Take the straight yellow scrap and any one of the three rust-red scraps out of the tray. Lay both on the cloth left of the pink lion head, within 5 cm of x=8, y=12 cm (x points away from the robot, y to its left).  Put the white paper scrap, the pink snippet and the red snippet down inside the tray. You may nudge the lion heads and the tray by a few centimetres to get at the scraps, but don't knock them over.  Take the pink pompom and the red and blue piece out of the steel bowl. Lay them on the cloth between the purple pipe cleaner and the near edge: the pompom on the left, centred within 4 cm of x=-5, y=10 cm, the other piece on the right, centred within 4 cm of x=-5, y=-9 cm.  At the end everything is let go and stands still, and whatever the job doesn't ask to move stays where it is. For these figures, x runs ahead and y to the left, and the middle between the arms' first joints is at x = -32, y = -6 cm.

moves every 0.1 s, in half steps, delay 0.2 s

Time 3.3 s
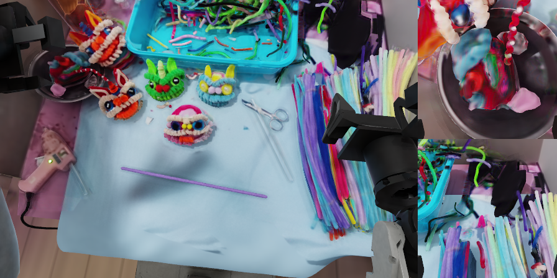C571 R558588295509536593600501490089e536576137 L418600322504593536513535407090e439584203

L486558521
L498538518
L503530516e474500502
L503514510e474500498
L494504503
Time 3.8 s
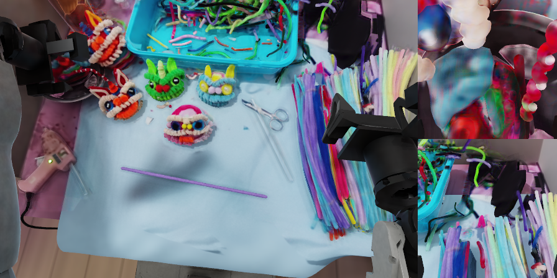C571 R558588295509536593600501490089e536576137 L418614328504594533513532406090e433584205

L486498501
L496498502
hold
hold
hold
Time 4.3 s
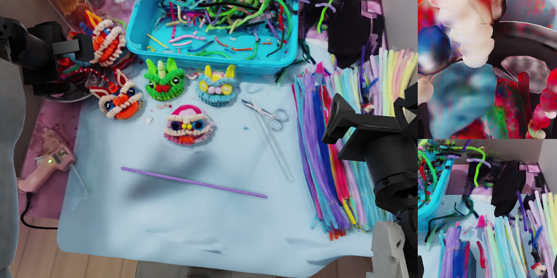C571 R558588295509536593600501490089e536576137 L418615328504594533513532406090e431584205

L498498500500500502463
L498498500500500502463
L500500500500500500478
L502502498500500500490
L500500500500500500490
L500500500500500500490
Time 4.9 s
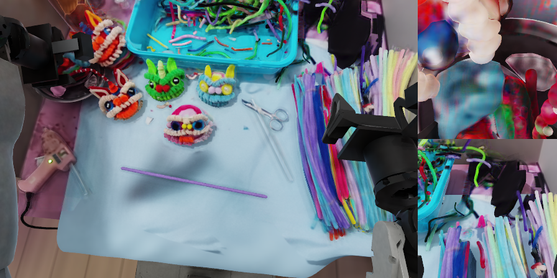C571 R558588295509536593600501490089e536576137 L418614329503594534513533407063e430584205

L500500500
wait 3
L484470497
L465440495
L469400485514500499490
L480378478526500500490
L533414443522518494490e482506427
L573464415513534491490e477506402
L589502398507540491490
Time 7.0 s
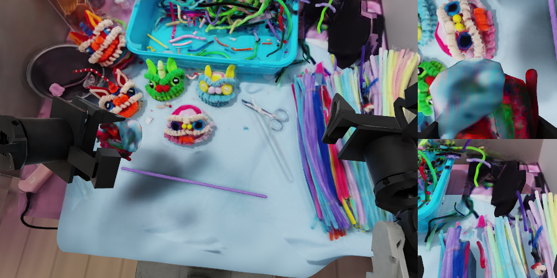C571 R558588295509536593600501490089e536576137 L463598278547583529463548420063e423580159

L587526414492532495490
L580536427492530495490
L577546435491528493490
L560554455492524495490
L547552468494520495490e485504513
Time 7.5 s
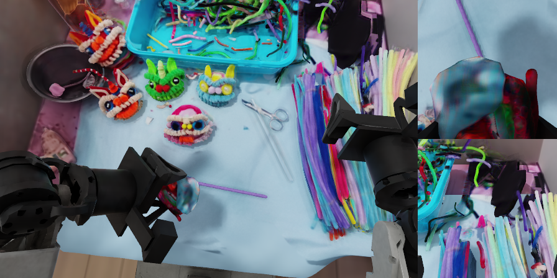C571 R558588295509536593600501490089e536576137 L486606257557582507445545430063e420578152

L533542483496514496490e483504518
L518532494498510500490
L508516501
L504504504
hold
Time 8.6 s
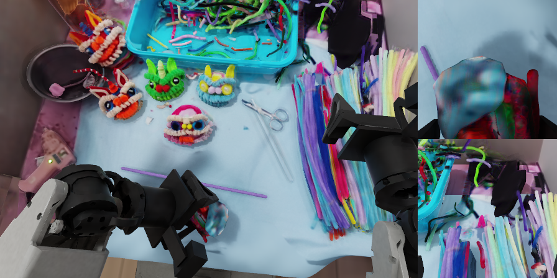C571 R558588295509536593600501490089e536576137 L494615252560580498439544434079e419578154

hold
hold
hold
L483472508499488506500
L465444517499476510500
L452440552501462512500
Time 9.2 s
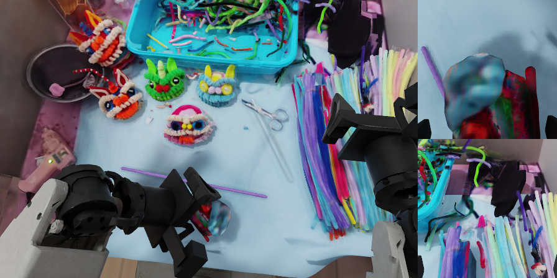C571 R558588295509536593600501490089e536576137 L493614252558581498439542433080e420578154

L450454577499456512500
L449474601497454514500e529522556
L452478619501452514500e525526578
L453484627502454518500
L450492623498454520500
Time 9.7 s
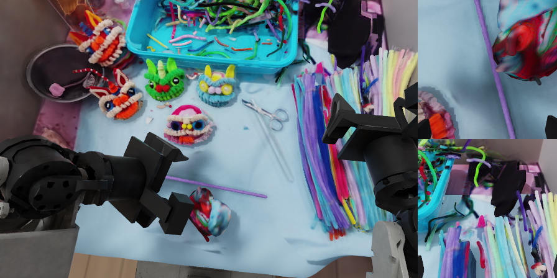C571 R558588295509536593600501490089e536576137 L480604271544588517464535413080e427581161

L468494615497460514500
L476494611501466512500e513514599
L480502588499470512500e497508583
L478510572499474514500
L490514547499482508500
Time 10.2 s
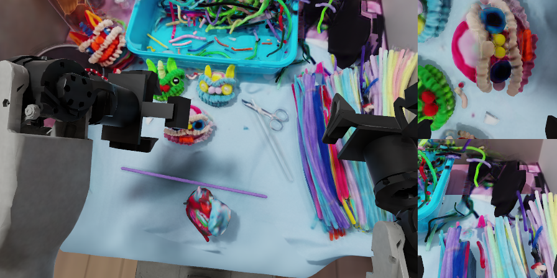C571 R558588295509536593600501490089e536576137 L470604299523593527492530405080e433585181

L500518528498488504500
L505510512498494502500e495500512
L504504504e489500507
hold
L494498503
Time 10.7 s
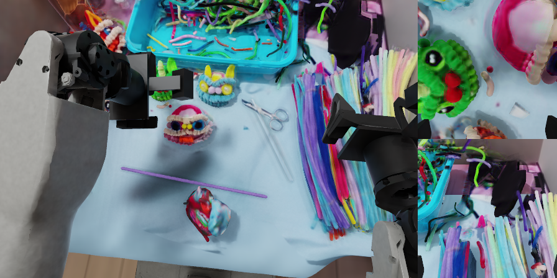C571 R558588295509536593600501490089e536576137 L469607305515595528499528404080e434585189

L496500502
hold
hold
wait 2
L500516504494486501460
L501532510486474503460
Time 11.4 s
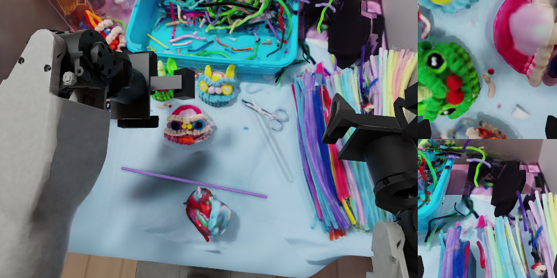C571 R558588295509536593600501490089e536576137 L469607305515595528500528404080e434585191

L503542514482470506460
L511538515482470504480e519498538
L511534511488480501500e498498528
L505532510496492502500
L495530506
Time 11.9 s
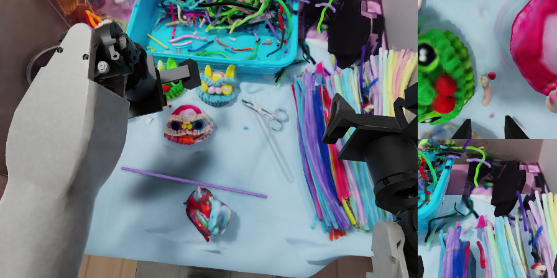C571 R558588295509536593600501490089e536576137 L470616308506598518522516404024e438585195

L498530500
L499520506e483500512
L497512514e480500520
L490504523
L492498529
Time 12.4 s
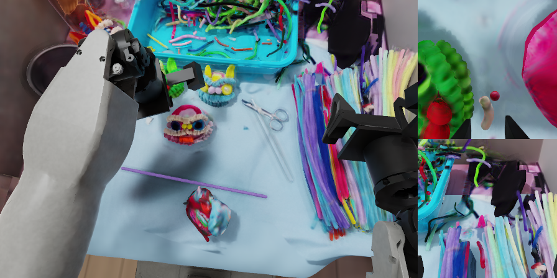C571 R558588295509536593600501490089e536576137 L469622309506598517523515404024e437585197

L501500508
L505502490
L506510481
L506518481e491502485
L505520488e489500491
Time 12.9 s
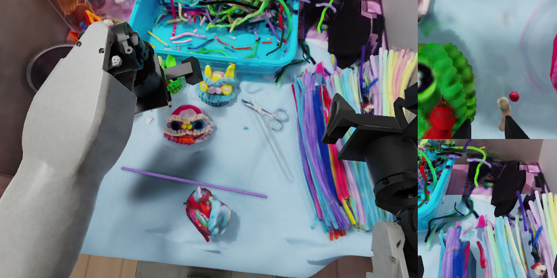C571 R558588295509536593600501490089e536576137 L468622311505598518523517404024e435585199

L501522494
L496516498
L500508496
L500504496
L500504496
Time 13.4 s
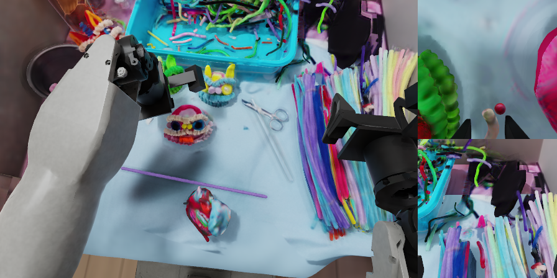C571 R558588295509536593600501490089e536576137 L469624310505598519523517404024e434585198

L500504496
L502506496
L502504496
L500504496
L500504496
L500504496
L500504498
hold
L500504498
hold
L500502498498500500495
L498502498498500500495
L498502500500500500494
L496502500500500500494
L496502502500500500494
L496502504502500502495
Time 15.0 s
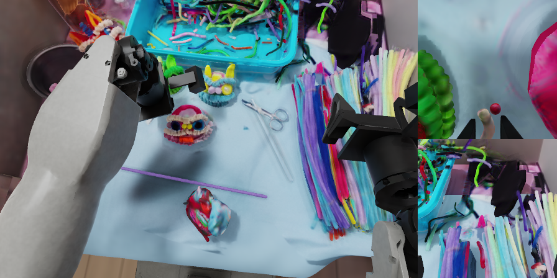C571 R558588295509536593600501490089e536576137 L469625309506598517523515404014e434585198

L497500506502500502495
L497500506502500500495
L497500506502500500495
L497500506502500502507
L497500506
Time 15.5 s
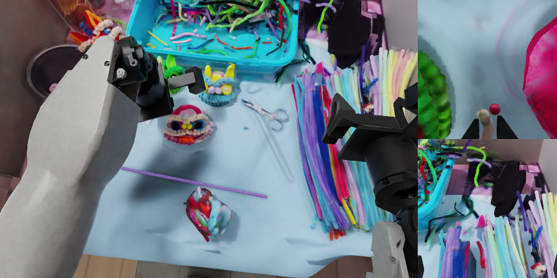C571 R558588295509536593600501490089e536576137 L469625309506598517523515404013e434585197

L497500506
L503468508502510502500
L509436509502518504500
L516408541510522503500
L523388582520522500500
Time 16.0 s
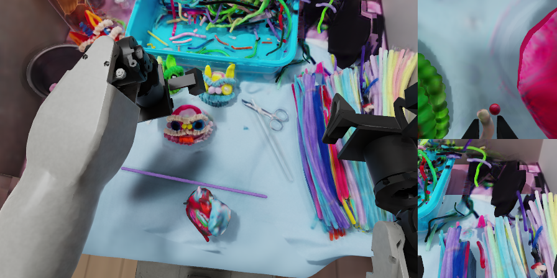C571 R558588295509536593600501490089e536576137 L470622307506599514517512402013e433585201

L529396604522522498500
L530408612522520498500
L536430617510524501500
L540444617498528504500
L547474622493532507500e525446644
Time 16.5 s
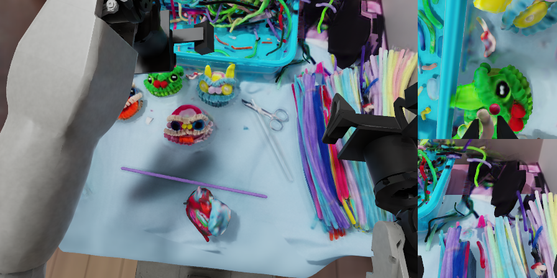C571 R558588295509536593600501490089e536576137 L475603328509596525498526403013e433581218

L551494628489536509500e531436648
L543536605493528507500e530448610
L534566585498518504500e527462574
L518570551500508502500
L510562517
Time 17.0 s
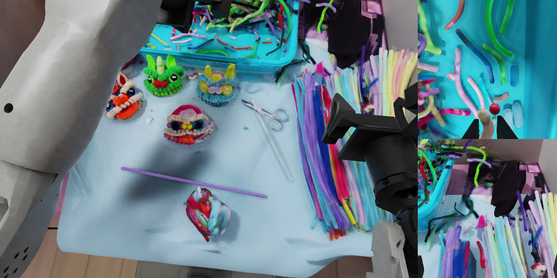C571 R558588295509536593600501490089e536576137 L484609350509598518477520405013e437574239

L509542507500504500500
L513524511
L511506509
L509492509
L507490507
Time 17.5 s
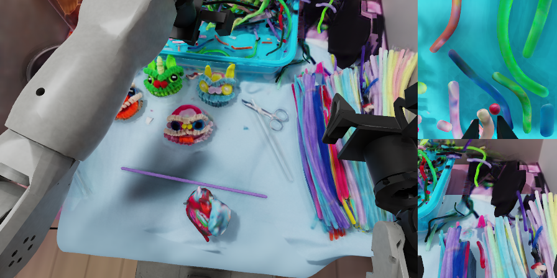C571 R558588295509536593600501490089e536576137 L484622352508598516475518405013e439572242

L507488507
L507488507
L507488507
L507490507
L506492505
L504494504
hold
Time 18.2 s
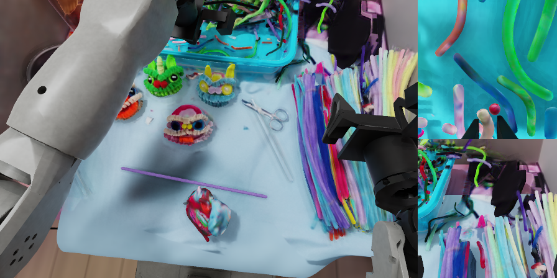C571 R558588295509536593600501490089e536576137 L485622352508598517475518405013e440571242

hold
hold
L498500500500500500514
L498500500500500500511
L498500500500500500506
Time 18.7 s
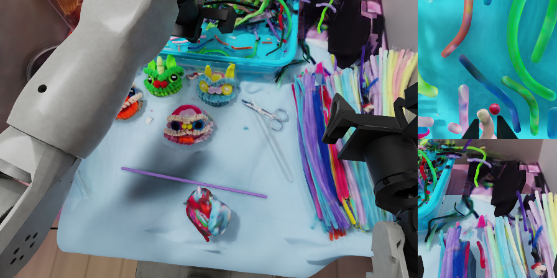C571 R558588295509536593600501490089e536576137 L485621352508598517475519405018e440571243

hold
hold
hold
L482476500500500504500
L464454501503500508500
L436450504505500512500
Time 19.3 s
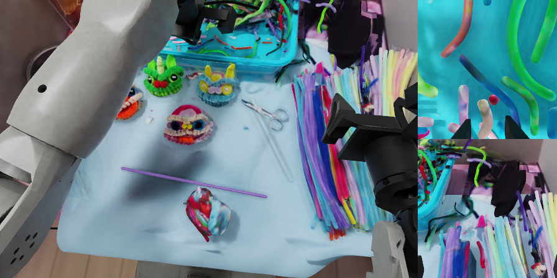C571 R558588295509536593600501490089e536576137 L485620352509598517474518405024e438571243

L408464506505500514500
L408484504503502514500
L420500499501504514500
L448514497501502510500
L468520499
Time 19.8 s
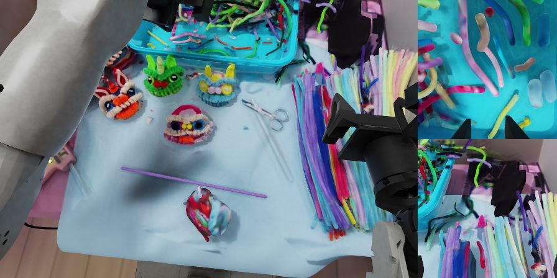C571 R558588295509536593600501490089e536576137 L468612353500598520470519406024e430572242

L486514497
L494506499
hold
hold
hold
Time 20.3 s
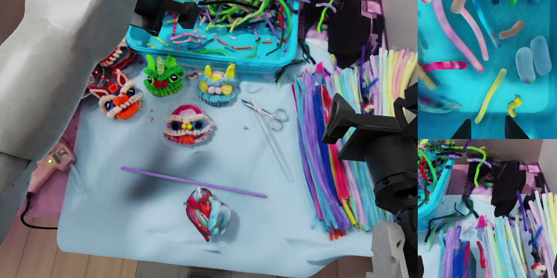C571 R558588295509536593600501490089e536576137 L464614353497598520470519407024e426572241

L502518502498502498500
L502538504
L500542502
L502532500
L504526500
L504524500
L502516500
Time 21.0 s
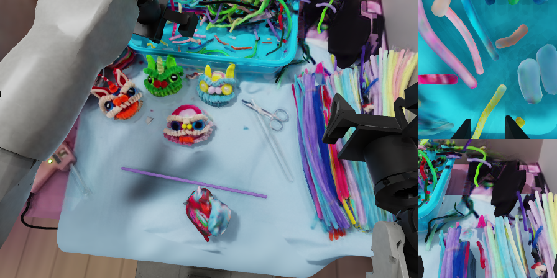C571 R558588295509536593600501490089e536576137 L463622354498598520469518407024e427572241

L502506498
hold
hold
L502502500498500500495
L502504500498500500495
L502504500500500498494
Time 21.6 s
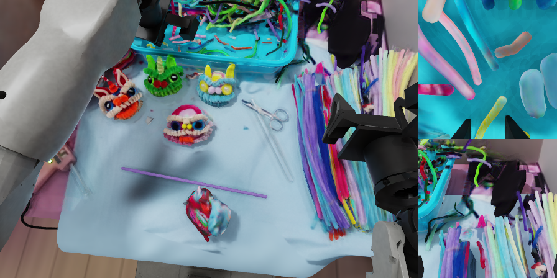C571 R558588295509536593600501490089e536576137 L463624354498598519469518406021e427572241

L502504500500500498494
L502502498500500500494
L502502498500500500495
L500502498498500500495
L498502498498498500495
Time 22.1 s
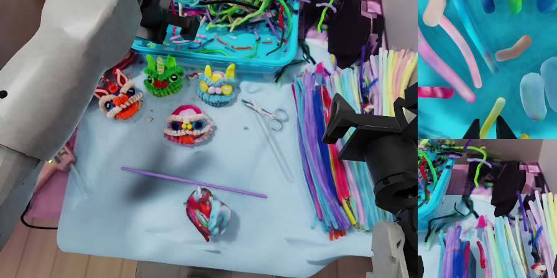C571 R558588295509536593600501490089e536576137 L464624354499598520469518407010e428572242

L496502498498498500495
L496502498
L498502498
L498502498
L498502498500500502507
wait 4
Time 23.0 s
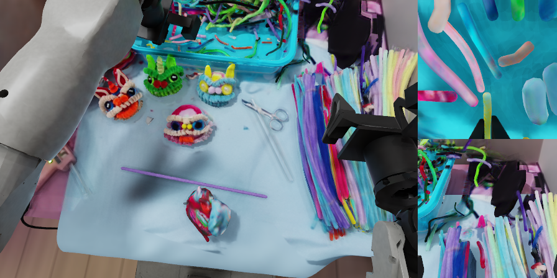C571 R558588295509536593600501490089e536576137 L465624354499598519469518407005e428572242

L518472498500496498500
L536444499502490496500
L552408493503484494500
L563386486505482492500
L537394467511474483500
L505414447514466477500
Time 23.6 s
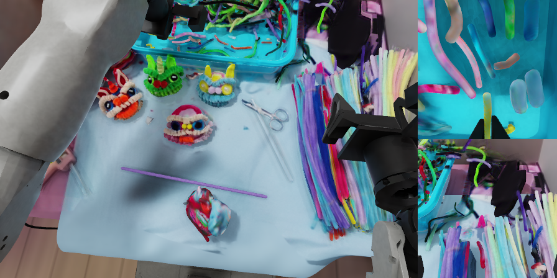C571 R558588295509536593600501490089e536576137 L471611350498599517480516403005e430574238

L468454412510462475500
L446488392508462475500
L439498381508462477500e456544359
L439496373510460475500e462540345
L438506363505464486500e468530344
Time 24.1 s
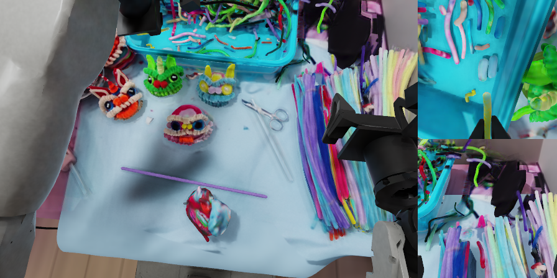C571 R558588295509536593600501490089e536576137 L466599333510596526514525404005e428580222

L437518353498468496500e476524343
L438538345492472503500e490516336
L442554342490474505500e504508333
L450572360490476505500e524502341
L457584375490476505500e543496352
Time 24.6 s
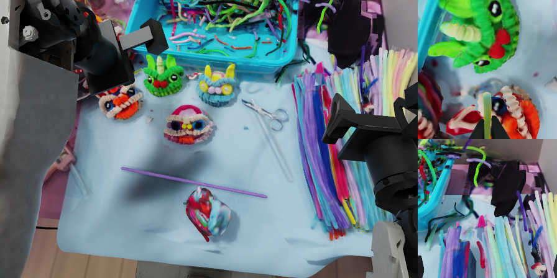C571 R558588295509536593600501490089e536576137 L454603309507596527533524409005e426585195

L474590410494480503500e554494383
L485588441496486498500e551492415
L498564472496494496500
L504536500500498496500
L501504516
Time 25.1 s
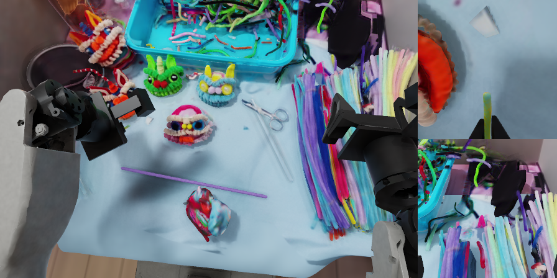C571 R558588295509536593600501490089e536576137 L448623290502598521545518413005e432584174

L501498510
L503496508
L503496508
L503496508
L501498506
L502498504
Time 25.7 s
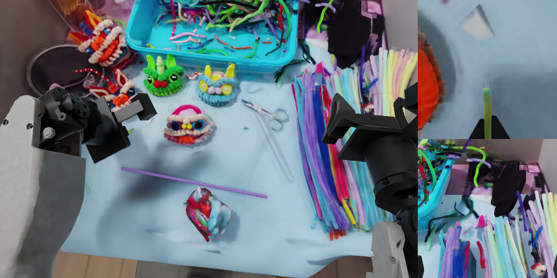C571 R558588295509536593600501490089e536576137 L448624292502597523546519413005e433584173

hold
hold
hold
L500498500500500500525
L500498500502500500525
L500498500500500500514
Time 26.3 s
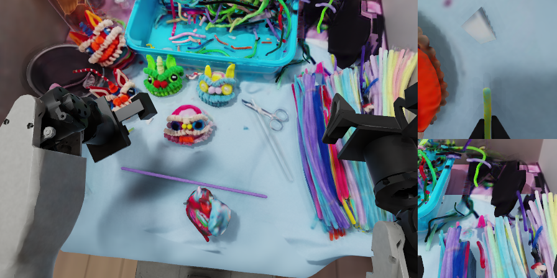C571 R558588295509536593600501490089e536576137 L448624292502597523546520413015e433584173

hold
hold
hold
hold
L510470505502506502500
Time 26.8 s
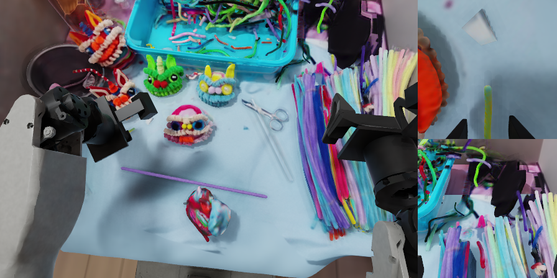C571 R558588295509536593600501490089e536576137 L448623292502597524546520413029e433584175

L523438508504512504500
L552430542508524505500
L568440570511530509500
L580458587509532509500e515506599
L584468591509532507500
L582478583509528507500
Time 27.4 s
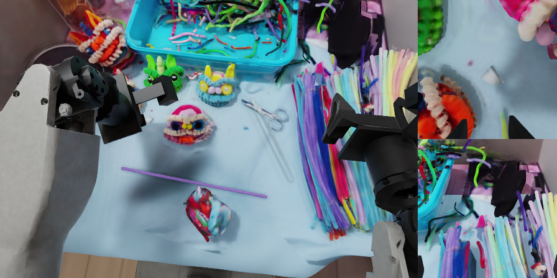C571 R558588295509536593600501490089e536576137 L463611302503596528525526407029e433585185

L579478575509522507500
L568484562506520505500
L557492553506518503500e505492560
L535504537504514504500e492494543
L517514529502512504500
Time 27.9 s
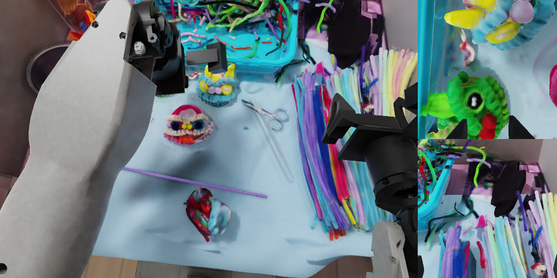C571 R558588295509536593600501490089e536576137 L481607319505594533505533406029e438584204

L501512516502506502500
L496506504
hold
hold
hold
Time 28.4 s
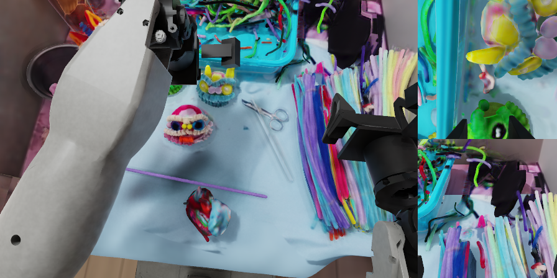C571 R558588295509536593600501490089e536576137 L484608322505594534499534406029e437584209

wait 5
L503520508501514506500
L505538516501528512500
L500548518499520510500
L498540524500506504500
L500534520
L503534514
L503532508
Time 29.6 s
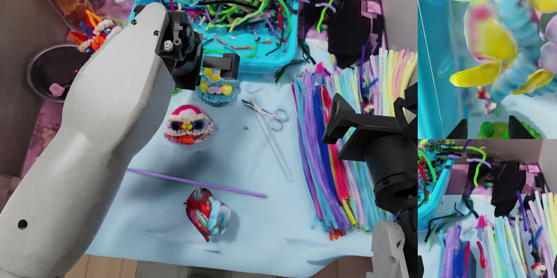C571 R558588295509536593600501490089e536576137 L484618327504594534485534407029e435583211

L502528504
L504514502
L506506499
L506500499
L504500500e494500505
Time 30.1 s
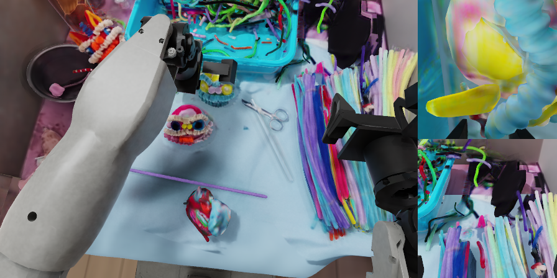C571 R558588295509536593600501490089e536576137 L484624328504594534485534407029e435583212

Le494500505
hold
hold
hold
L500506500500500500495
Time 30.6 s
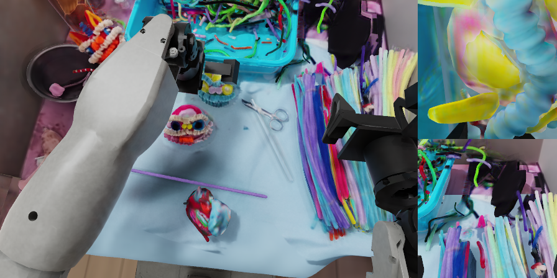C571 R558588295509536593600501490089e536576137 L485623327505594533485534407029e435583212

L498510502500500500495
L498508500498500500494
L500504498498500500494
L502506498500500500494
L502504498500500500494
L500502498500500500494
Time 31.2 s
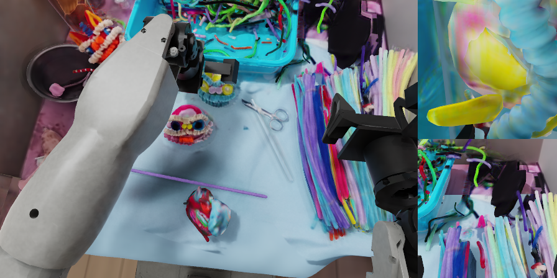C571 R558588295509536593600501490089e536576137 L485624328505594534485534407018e436583212

L500502496500500500495
L500502498500500500495
L501470484498500500507
L501440470
L496402472502502498500
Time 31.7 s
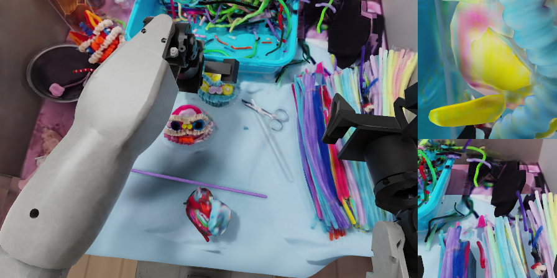C571 R558588295509536593600501490089e536576137 L485623327505594532485533407017e435583212

L488386479502502496500
L464398519499496492500
L445412561501490488500
L432442596501494492500
L437468604500502496500
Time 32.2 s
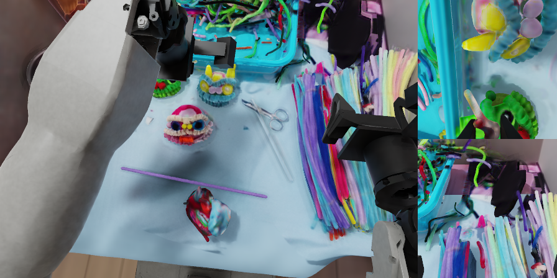C571 R558588295509536593600501490089e536576137 L479601326510595531490532406017e432582216

L445516601496508500500
L452544599496512504500
L468574573496508504500
L480584552
L492582529
